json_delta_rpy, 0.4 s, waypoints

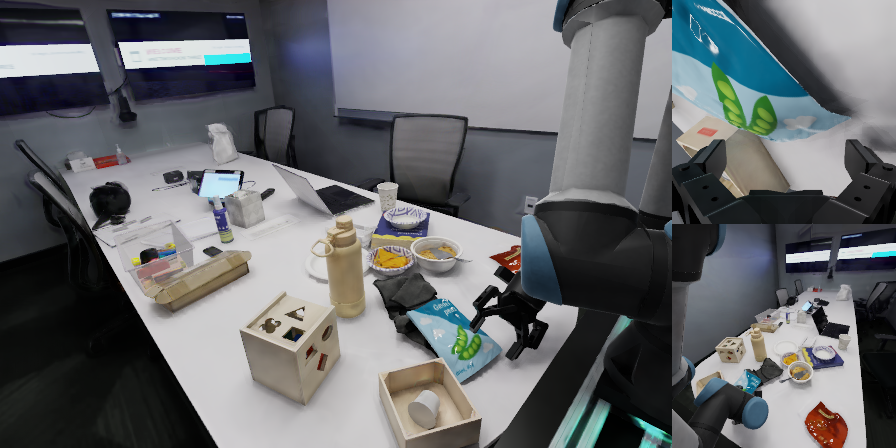R 249 -16 48, 15 73 -66, -70 -40 -59, 85. Camera 28 535 589, 71 -56 -42, -65 -76 -9

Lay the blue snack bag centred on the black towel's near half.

{"arm": {"position": {"x": 0.3, "y": -2.0, "z": -3.8}, "rotation": {"roll": 1.3, "pitch": -2.1, "yaw": -4.2}, "grip": 0.99}}
